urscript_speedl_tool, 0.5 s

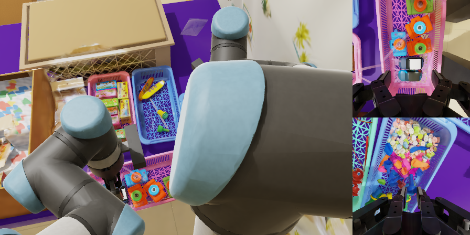R 141 707 556, 11 98 19, -57 -9 82, 18. L -148 709 274, 0 100 0, 28 0 -96, 69. Camera 806, 0 84 54, 100 0 0

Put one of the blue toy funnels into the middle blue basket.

speedl(in_tool([0.110, 0.107, -0.006, 0.05, 0.18, 0.01]), a=5) # right
rq_move(248) # right
speedl(in_tool([0.000, 0.000, 0.000, 0.00, 0.00, 0.00]), a=5) # left
rq_move(49) # left
